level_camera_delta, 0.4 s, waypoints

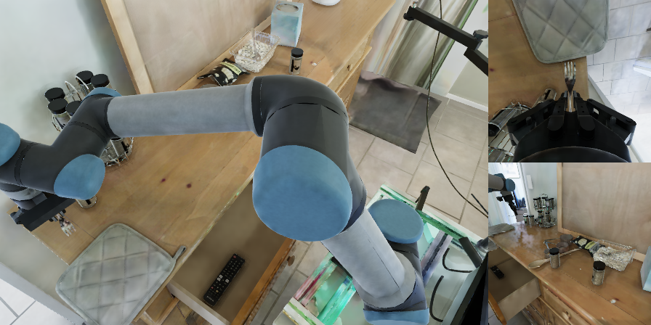R -431 662 378, -14 98 14, -69 1 -72, 11. Camera 1054, 0 78 62, 100 0 0

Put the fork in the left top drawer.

R616464498497453492489
